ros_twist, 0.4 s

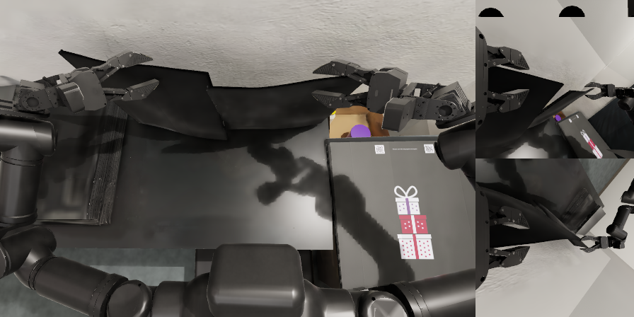R 487 -157 473, 40 79 -46, 72 4 69, 44. L 522 238 482, 50 -79 -35, -66 -9 -75, 48. Camera 145 -7 1083, 26 6 -96, 1 -100 -6

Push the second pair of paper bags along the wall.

right_twist: {linear: {x: 0.141, y: -0.003, z: 0.008}, angular: {x: 0.02, y: 0.31, z: -0.11}}
right_gripper: {position: 0.039}
left_twist: {linear: {x: 0.127, y: 0.001, z: -0.001}, angular: {x: 0.08, y: 0.36, z: 0.16}}
left_gripper: {position: 0.047}
